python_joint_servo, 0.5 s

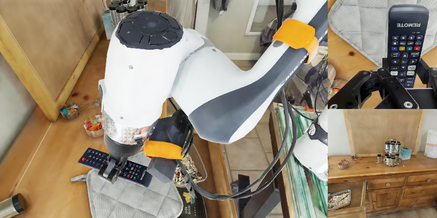R joints 11 12 19 -124 -25 146 55, 546 290 113, 28 -2 -96, 9 100 1, 44. Camera 382 513 536, 18 -70 -69, -97 -25 0
arm.servo_j([0.189, 0.214, 0.338, -2.157, -0.437, 2.549, 0.959])
arm.gripper.move(0.044)

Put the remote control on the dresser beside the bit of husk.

arm.servo_j([0.163, 0.194, 0.365, -2.165, -0.402, 2.517, 0.919])
arm.gripper.move(0.004)
